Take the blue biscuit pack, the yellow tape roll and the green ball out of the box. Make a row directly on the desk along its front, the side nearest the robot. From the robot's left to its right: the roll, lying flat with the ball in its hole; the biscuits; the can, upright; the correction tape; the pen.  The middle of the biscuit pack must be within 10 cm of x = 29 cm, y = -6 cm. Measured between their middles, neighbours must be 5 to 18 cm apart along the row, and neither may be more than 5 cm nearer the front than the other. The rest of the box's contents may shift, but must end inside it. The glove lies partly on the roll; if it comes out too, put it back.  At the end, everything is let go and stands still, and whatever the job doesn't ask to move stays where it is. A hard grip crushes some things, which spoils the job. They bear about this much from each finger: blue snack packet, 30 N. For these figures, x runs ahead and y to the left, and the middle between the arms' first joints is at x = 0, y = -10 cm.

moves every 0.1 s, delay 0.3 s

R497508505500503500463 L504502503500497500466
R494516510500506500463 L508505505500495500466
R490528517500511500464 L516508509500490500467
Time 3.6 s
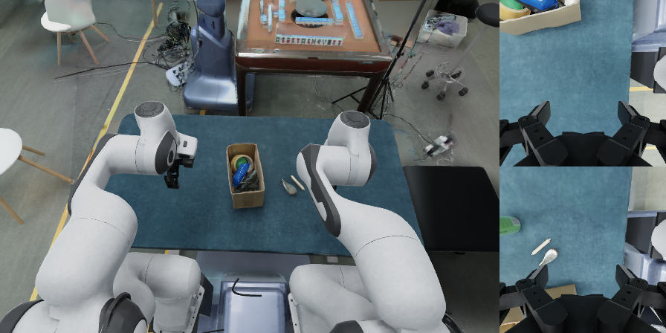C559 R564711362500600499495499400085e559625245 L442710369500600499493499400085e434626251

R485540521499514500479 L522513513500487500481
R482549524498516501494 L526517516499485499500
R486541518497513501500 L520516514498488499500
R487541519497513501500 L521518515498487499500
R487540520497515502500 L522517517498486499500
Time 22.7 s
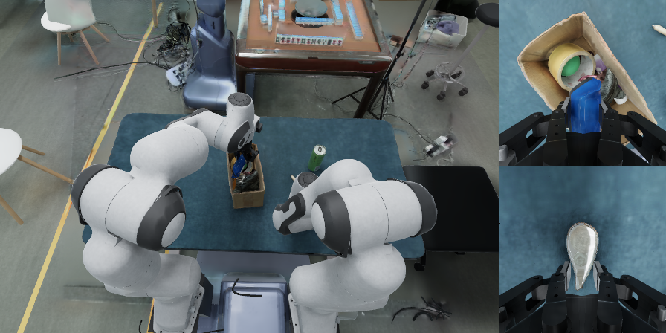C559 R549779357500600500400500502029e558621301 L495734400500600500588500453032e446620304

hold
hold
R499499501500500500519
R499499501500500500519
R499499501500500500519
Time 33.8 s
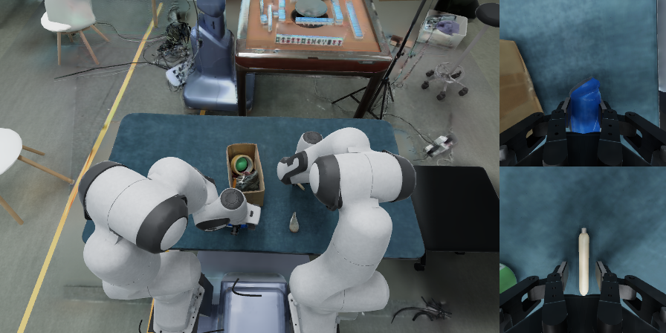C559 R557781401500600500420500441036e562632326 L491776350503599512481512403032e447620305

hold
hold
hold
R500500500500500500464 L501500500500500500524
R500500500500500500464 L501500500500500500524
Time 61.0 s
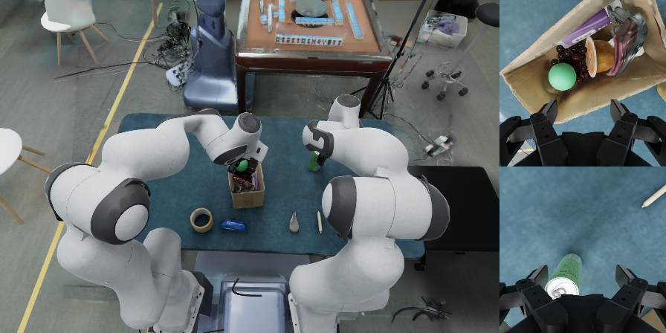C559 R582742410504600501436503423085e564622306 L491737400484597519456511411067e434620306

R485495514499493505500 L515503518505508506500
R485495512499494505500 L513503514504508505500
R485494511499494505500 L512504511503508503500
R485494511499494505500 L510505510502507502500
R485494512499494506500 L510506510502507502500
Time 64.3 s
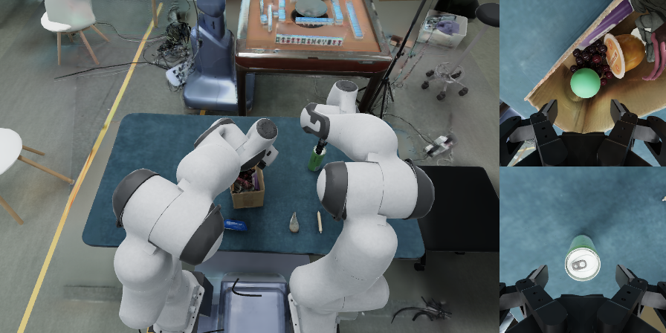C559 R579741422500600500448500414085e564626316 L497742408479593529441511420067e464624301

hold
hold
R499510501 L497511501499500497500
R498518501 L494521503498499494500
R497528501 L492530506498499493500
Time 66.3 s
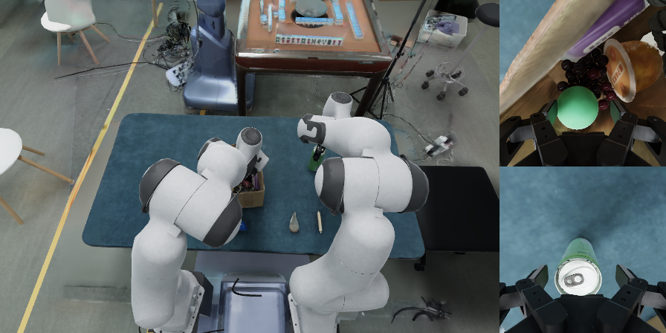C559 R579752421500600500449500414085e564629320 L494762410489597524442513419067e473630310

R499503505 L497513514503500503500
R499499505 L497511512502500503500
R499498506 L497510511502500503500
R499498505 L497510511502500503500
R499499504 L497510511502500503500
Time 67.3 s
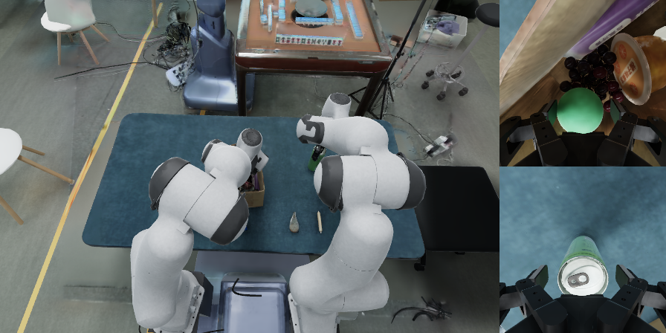C559 R578755423500600501448501414085e564630322 L494766413487596526442514420067e477633313

R501498498 L501496499
R501498499 L502496498
L501496497
L500497497
L500497497
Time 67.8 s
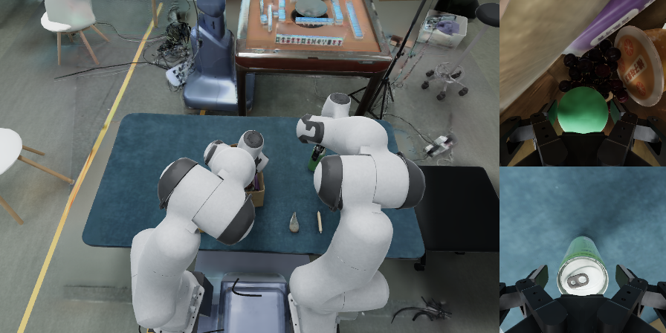C559 R578755423500600500448500414085e564630323 L493768414485595527442513420067e479635313

L500497497
L500497497
L500497496
L499498496
L499499496
L498501495
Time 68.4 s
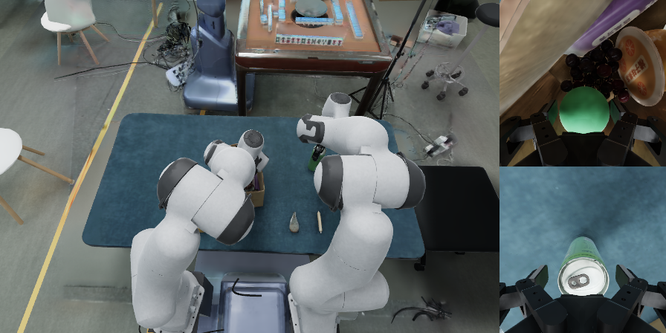C559 R578755423500600500448500414085e564630323 L494767415486595527442514420067e479635313

L498501495
L499501496
L500500498
hold
hold
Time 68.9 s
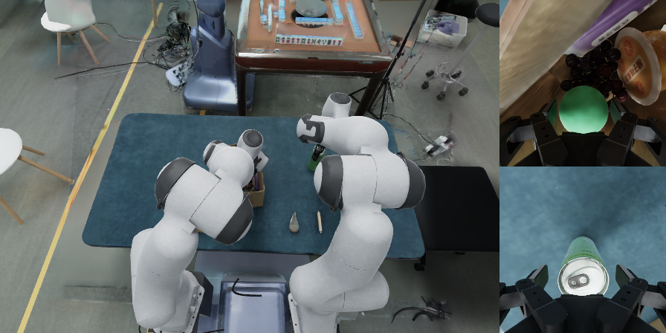C559 R578755423500600500448500414085e564630322 L493767414486596526442514420067e478634313

hold
hold
hold
hold
hold
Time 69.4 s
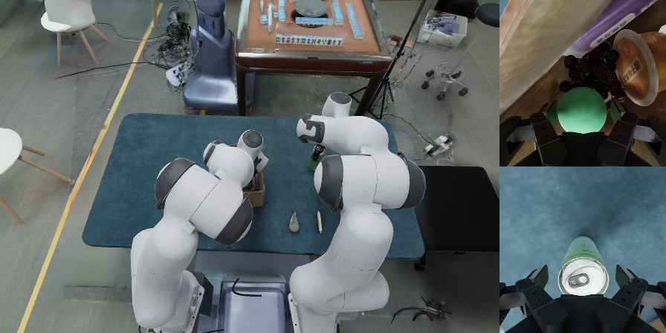C559 R578754423500600500448500414085e564630322 L493767414486596526442514420067e478634313

L500500500500500500460
L500500501500500500460
L500500501500500500460
L500500501500500500460
L500501501500500500460
L500501501500500500460
L500501501500500500460
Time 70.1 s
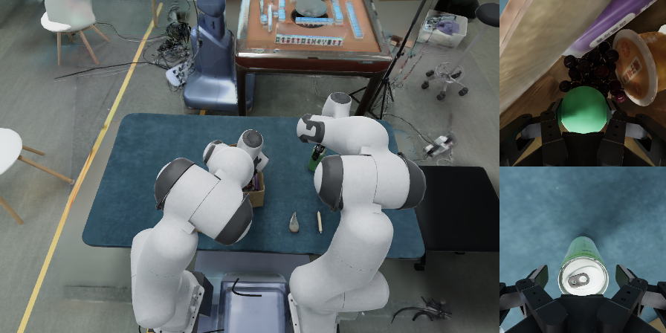C559 R578754423500600500448500414085e564630322 L493767414486596526442514420051e478634313

hold
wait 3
R500500500500500500460
R500500500500500500460
R500500500500500500460
R500500500500500500460
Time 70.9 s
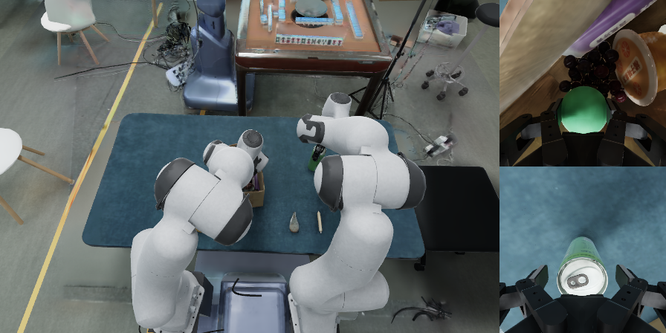C559 R578755422500600500448500414084e564630322 L493767414486596526442514420050e478634313

R500500500500500500460
R500500500500500500460
R500500500500500500460
hold
hold
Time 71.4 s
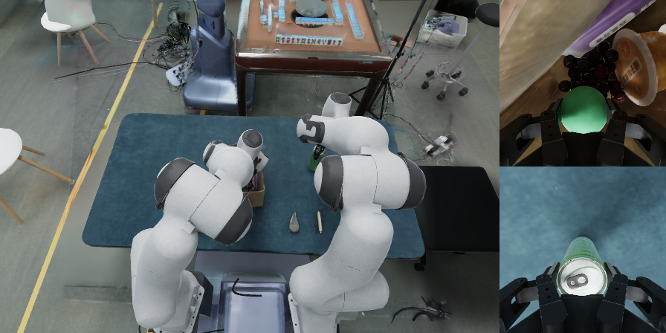C559 R578755422500600500448500414054e564630322 L493767413486596526442514420050e478634312

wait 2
L501491500
L501483498
L502470496
L503459493
R499489499 L505447489
R498478497 L506441486
R489473486 L506442484498498498490
R480470477501499500490 L506445483498498497490
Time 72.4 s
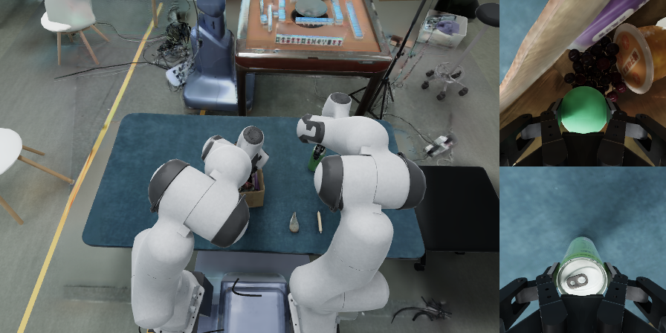C559 R578755422500600500448500414054e564629321 L493758415485595527441514421050e473630309

R477473473 L506456485498499497490
R472480466 L506467486498499497490e456485493
R471486462500500499490 L505475487498499497490e460489498
R469490460 L504480488
R476493469 L505486490
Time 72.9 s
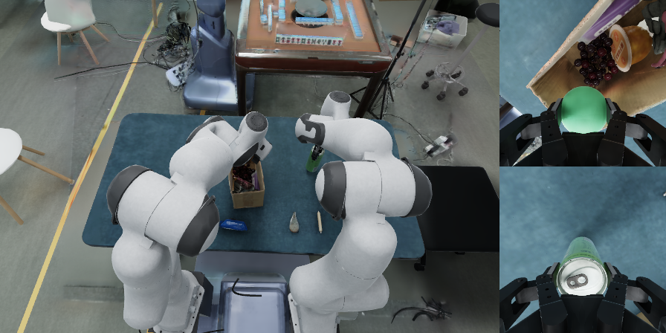C559 R573748416499600499451499413054e563626314 L494739412485595528441514420050e459623304

R476493470502501498490 L502491486497501498490
R476493471503501497490 L498494482496502497490
R474493468503501497490 L495496478495503496490
R478492474503501497490 L498498478494503494490
R477491472504500497490 L494499471493504493490
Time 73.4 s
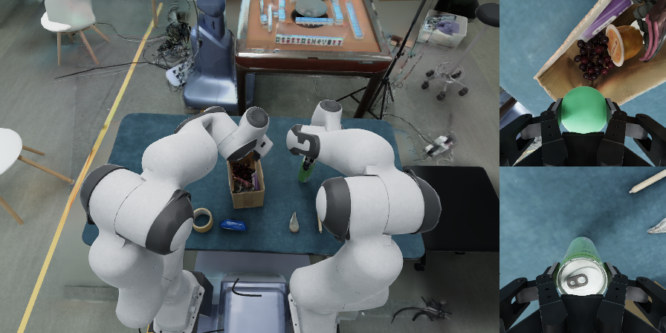C559 R562748402498600497452496412054e561621304 L493733411482594529441513421050e446620304

R477491472504500497490 L487500464492506494490
R474491468504500497490 L482500457492507494490
R479492474504501497490 L487500461493507494490
R477491473504501498490 L486500459493508493490
R476491473504501498490 L484500456492509494490
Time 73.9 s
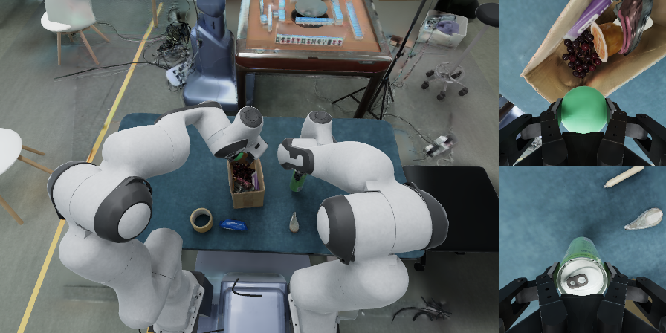C559 R552748390498600497453496412054e560619294 L487731404483595525437509423050e426621308

R473491470504501498490 L481501452491511495490
R476492476504501498490 L485502458492510495490
R474491474504501499490 L484502458492511495490
R473491473504501500490 L482503456492513495490
R470491470504501500490 L479504453491514496490
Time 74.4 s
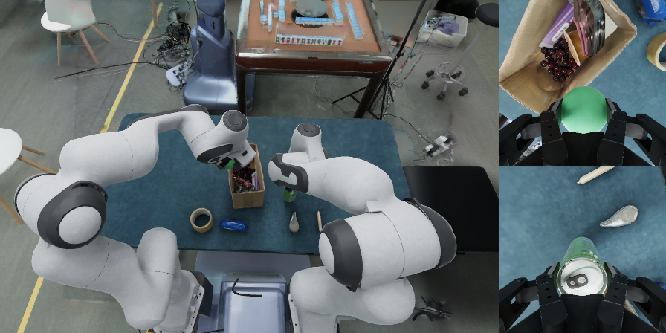C559 R543747378500600497454497411054e559618284 L480729393488597519432505427050e407625304

R473491475504501500490 L484504459493512496490
R471491474504502501490 L484509458493513495490
R470491472504502501490 L484513457492513495490
R467491469503502501490 L481517454491515496490
R472491475503502501490 L486515460493512496490
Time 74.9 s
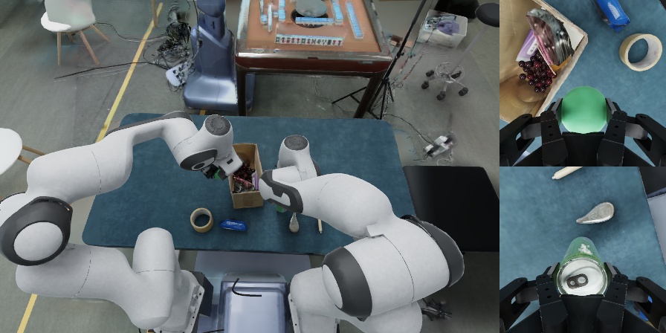C559 R534747367501600497456498410054e559618275 L471729382491599512424501435050e392632297

R473494476503501501490 L486521461493513496490e462532483
R474497476503502501490 L487526460493513496490e464533483
R473500475503502501490 L485532458492514496490
R478504483503502501490 L486538458491514495490
R484507492503502502490 L487542459491515494490
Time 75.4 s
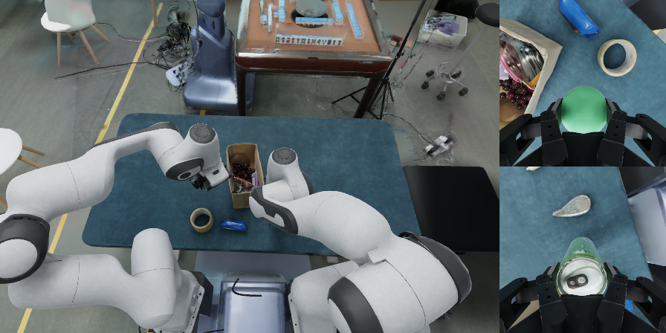C559 R526748356501600498457498410054e560618267 L463733372492600506417497444050e382639291

R490509500503502502490 L488544460491514494490
R493505504503503502490 L496533469493511494490
R492505505502502502490 L499533471494511494490
R490506506501502502490 L500534473494511494490e484520497
R489507507501502502490 L499537473494512494490e485518499
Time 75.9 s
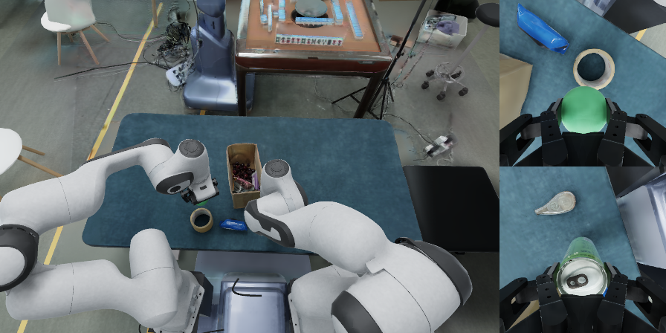C559 R523752350502600499458499409054e560619265 L454747361493600497411492456050e375645286

R489506507501502502490 L502538475494509494490
R489504507 L506534480496507493490
R489502507 L509529484497505494490
R489500507 L510522487498505495490
R489499507 L510520489498505497490
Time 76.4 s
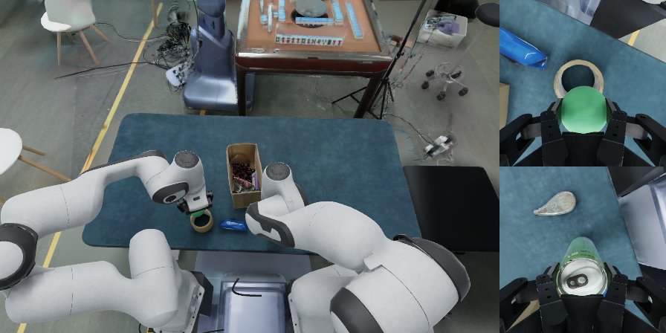C559 R523754350501600499458500409054e559619266 L450758355494600492407492464050e373648286

R490499506 L510518491498504498490
R491499504 L510518492498504498490e499502519
R493499504 L509518492498503499490e499502519
R495499503 L508518492498503499490
R498499502 L509517493498502499490
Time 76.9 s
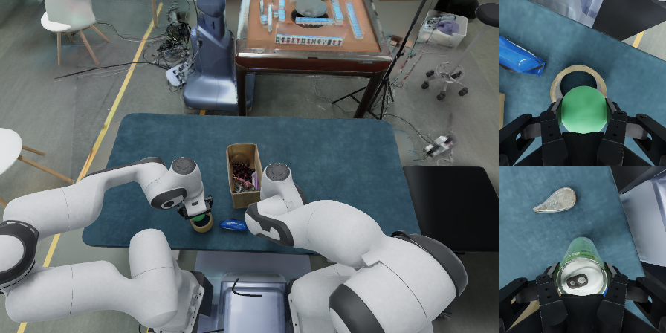C559 R521754351500600500456500410054e559618268 L450763354497600492406495466050e371650287

L509516494
L508513494
R502499499 L507511495
R502499499 L506509495
R502499499 L506508496
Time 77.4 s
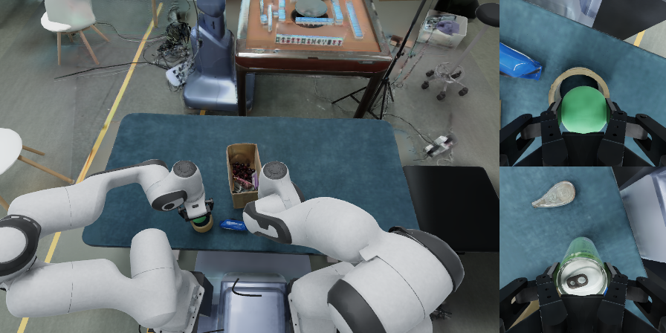C559 R520754352500600500456500410054e559618269 L451766353498600492405495468050e370651289

R502499499 L505508496
R502499499 L505508496
L504507496
L503505497
L501502499
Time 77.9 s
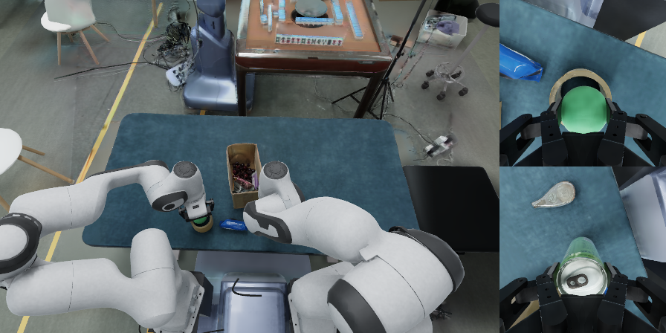C559 R520754352500600500456500410054e559618269 L452767353498600491405496468050e371651291

hold
hold
L499499501
hold
hold
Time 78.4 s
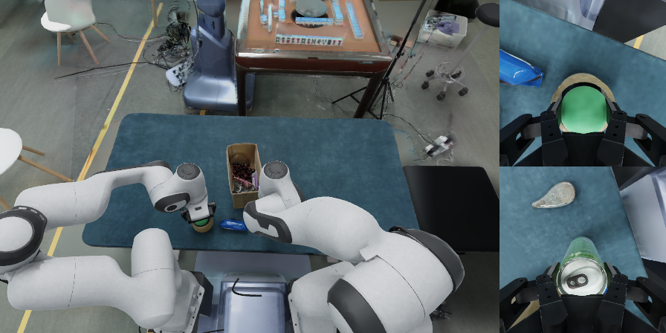C559 R520754352500600500456500410054e559618269 L452769352497599490405494469050e372649293

hold
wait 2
R501499500500500500531 L500499500500500499520
R501499500500500500531 L500499500500500499520
R501499500500500500531 L500499500500500499520
R500500500500500500524 L500499500500500499515
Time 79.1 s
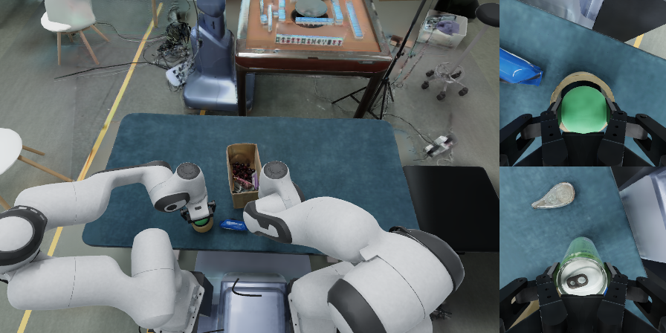C559 R520754352500600500456499410054e559618269 L452769352497600491405494468050e372649293

R501502499500500499512
R501503498
R501504498 L502499499
R501504498 L502499499
R500504499 L502499499
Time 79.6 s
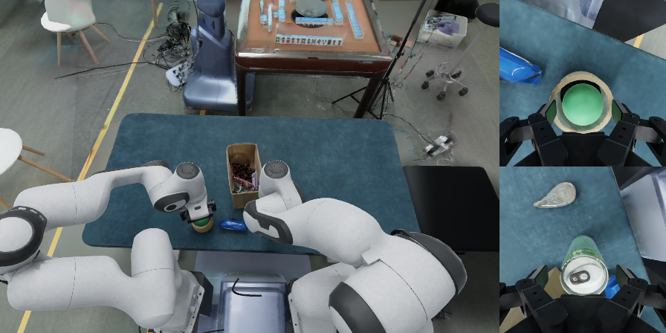C559 R520753352500600500456500410085e559618268 L452769352497600491406494468070e372649293

R500504499 L502499499
R500503499 L502499499
R500503500 L502499499
R500494501 L501491499
R500485502 L500483499
R503469504 L497468500
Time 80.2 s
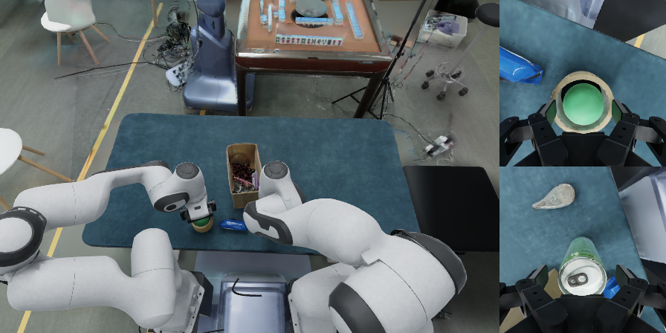C559 R520753351500600500456500410085e559618267 L452769352498600491405495468070e372649292

R505452507 L494456500
R510440513 L490449504
R515435518 L486447508
R518443518 L487455510
R518454516 L489463509
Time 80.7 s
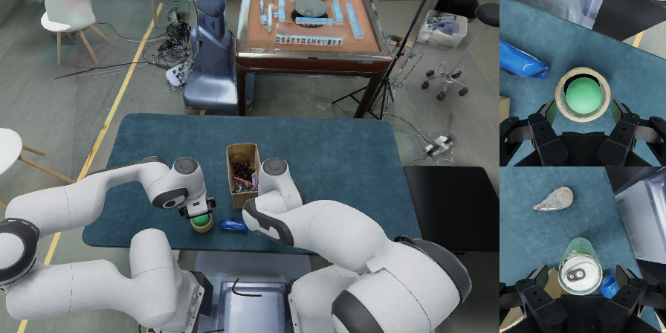C559 R520746352501600498455498410085e561619263 L451758354497600492405495469070e370651286

R514471511 L495478503497500499500e492513498
R510484508 L499489499496500500500e494508504
R508492505 L502496495496500500500
R507494504 L504498495496500500500
R507494504 L504498495496500500500
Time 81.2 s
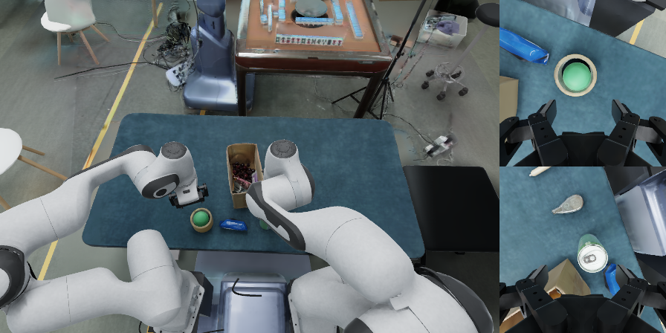C559 R523732356500600500454500411085e564622253 L447745358498600494405496468070e368656277

R506494504 L504499495496500500500
R505494504 L504499497
R503495503 L503498500
R501496502 L502499501
R500498500
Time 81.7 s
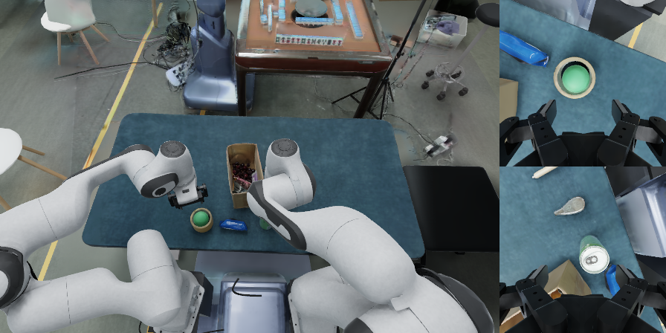C559 R525731356500600500455500411085e564622253 L447745357498600491405495468070e367657278

hold
hold
L499502499
hold
hold
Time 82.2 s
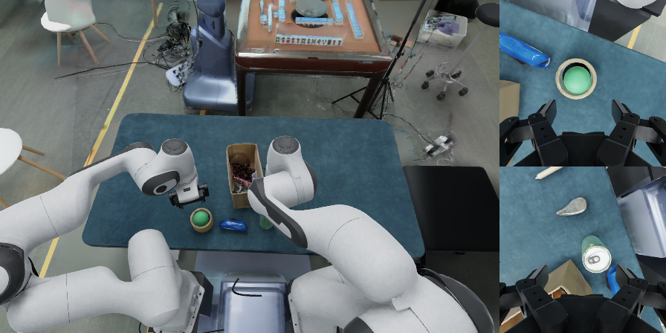C559 R525730357500600500455500410085e564622253 L448744357498599490405495469070e367657280

hold
hold
hold
hold
hold
hold
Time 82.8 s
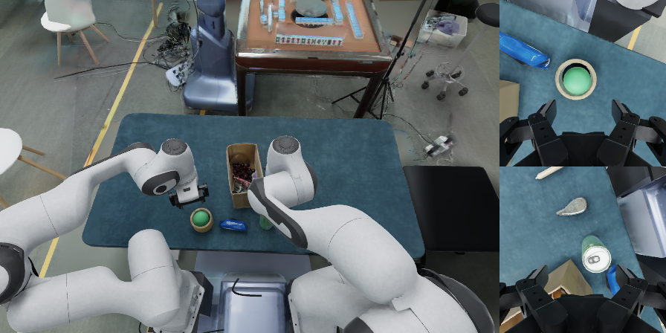C559 R525730357500600500455500410085e564622253 L448745357498599490405495468070e367657280

hold
hold
hold
hold
hold
